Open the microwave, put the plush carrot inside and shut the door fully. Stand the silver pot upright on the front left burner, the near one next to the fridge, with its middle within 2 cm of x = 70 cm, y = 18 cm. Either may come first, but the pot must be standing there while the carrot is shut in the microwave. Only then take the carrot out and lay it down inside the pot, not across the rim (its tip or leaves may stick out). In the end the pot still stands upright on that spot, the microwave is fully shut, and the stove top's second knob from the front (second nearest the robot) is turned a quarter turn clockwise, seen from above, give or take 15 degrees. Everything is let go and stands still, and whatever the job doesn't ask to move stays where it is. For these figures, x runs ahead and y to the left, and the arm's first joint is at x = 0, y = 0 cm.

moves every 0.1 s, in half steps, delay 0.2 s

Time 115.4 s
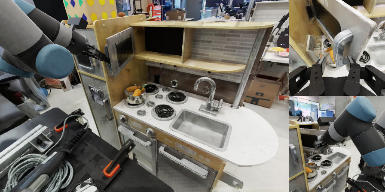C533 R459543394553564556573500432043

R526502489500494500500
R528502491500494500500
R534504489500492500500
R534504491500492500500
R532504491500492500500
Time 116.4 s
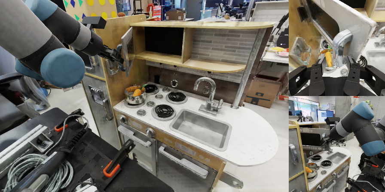C533 R472543391545564562580500441043

R534502495500492500500
R534502497500492500500
R536502497500492500500
R530502497
R530504497500494500500
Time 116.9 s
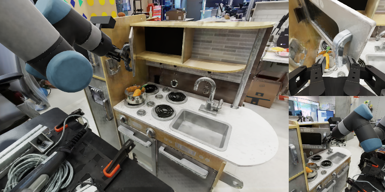C533 R478543390542564564584500445043

R530504499500494502500
R534504501500492502500
R534504501500492502500
R536504501498492500500
R536504499498492500500
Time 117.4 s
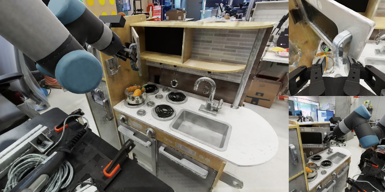C533 R485543390538564567587500451043

R528504499
R528506501500494502500
R530506505500494502500
R536504505500492500500
R534504505500492500500
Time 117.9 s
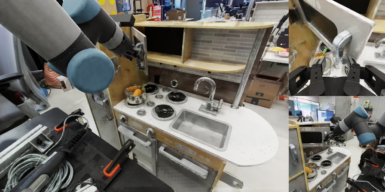C533 R491543390535564568589500455043

R536504503500492500500
R536506505500492502500
R528504503
R526504505500494502500
R528504505500494500500
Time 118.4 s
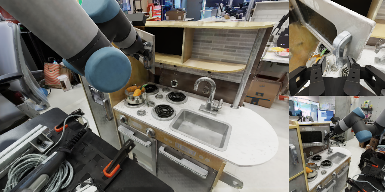C533 R499543392529564571592500462043

R534506507500492500500
R534506509500492500500
R534504509500492502500
R534504509500492502500
R528504505
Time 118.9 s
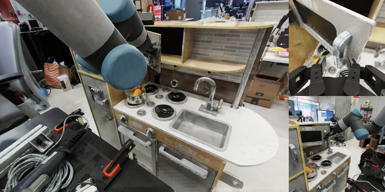C533 R505543394525564573595500467043

R528506507500494500500
R528506509500494500500
R532506513500492500500
R532504511500494502500
R532504511500492502500
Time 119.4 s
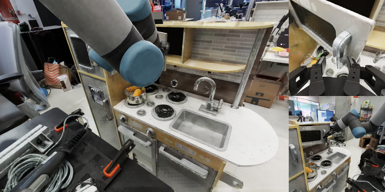C533 R511543397521564574596500473043

R532506511500492500500
R526506509498494500500
R526506511498496500500
R526504513500494502500
R530506517500492502500
